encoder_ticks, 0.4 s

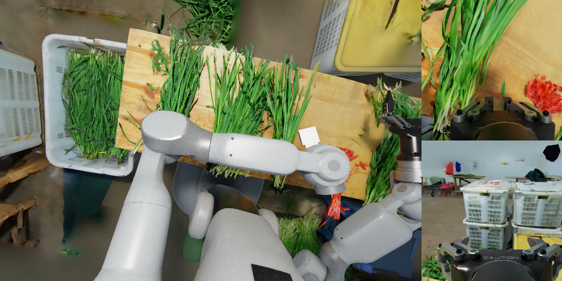R joints -68 78 55 106 6 -22 -40, 541 -318 206, 92 28 -26, 29 -96 2, 101. L joints 14 -81 50 -97 -151 -23 -75, 262 -203 67, -11 -38 -92, 56 -79 26, 15. Camera 345 174 723, -18 -4 -98, 29 -96 -1
1276,2930,2668,3249,2113,1800,1587,101,2205,1122,2613,939,327,1783,1196,15

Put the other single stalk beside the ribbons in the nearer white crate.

1276,2930,2668,3249,2113,1800,1587,101,2231,1090,2626,968,331,1797,1230,16
